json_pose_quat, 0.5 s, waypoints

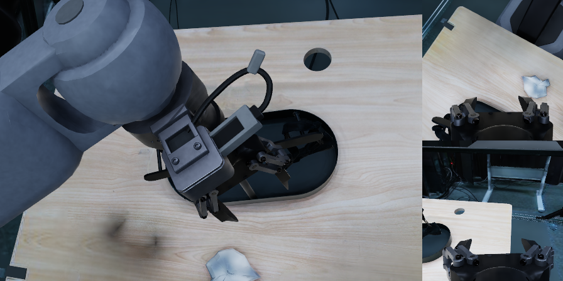R 423 -203 202, 81 13 -57, 14 -99 -1, 90. L 407 78 182, -15 -24 -96, -56 82 -12, 75. Camera 291 -1 706, 34 26 -90, 10 -97 -24
{"right": {"position": [0.423, -0.203, 0.202], "rotation": [0.039, -0.883, -0.060, -0.464], "gripper": 0.090}, "left": {"position": [0.407, 0.078, 0.182], "rotation": [0.106, 0.287, -0.947, 0.094], "gripper": 0.075}}

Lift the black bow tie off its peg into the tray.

{"left": {"position": [0.505, 0.040, 0.214], "rotation": [0.085, 0.187, -0.975, 0.085], "gripper": 0.065}}
